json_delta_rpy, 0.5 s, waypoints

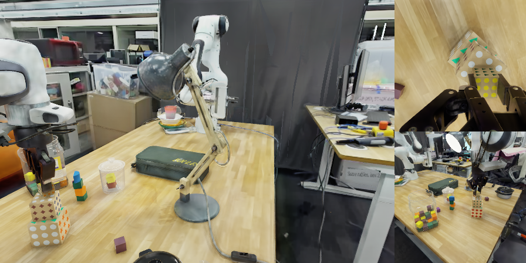R 415 126 159, -1 1 -100, 17 99 1, 29. Camera 145 -471 479, 83 46 -31, 49 -87 2

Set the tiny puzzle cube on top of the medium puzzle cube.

{"arm": {"position": {"x": -7.5, "y": 0.9, "z": -5.2}, "rotation": {"roll": -1.0, "pitch": -0.5, "yaw": -1.0}, "grip": 0.00}}
